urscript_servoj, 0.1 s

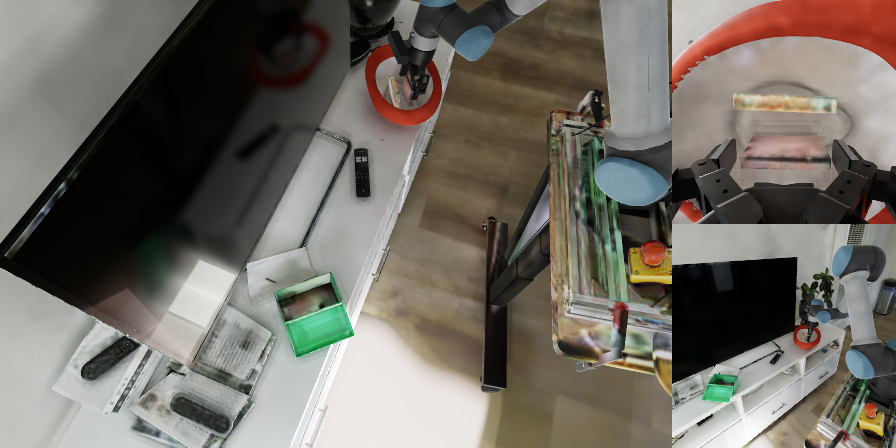R joints -228 -52 111 -153 -85 -65, 509 -323 275, 12 1 -99, 31 -95 3, 85. Camera 644 595 1215, 4 -45 -89, -100 -6 -2
servoj([-3.9723, -0.9139, 1.9331, -2.6622, -1.4769, -1.1426])
rq_move(0)

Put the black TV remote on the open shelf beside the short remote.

servoj([-3.9799, -0.9982, 1.9384, -2.5843, -1.4767, -1.1500])
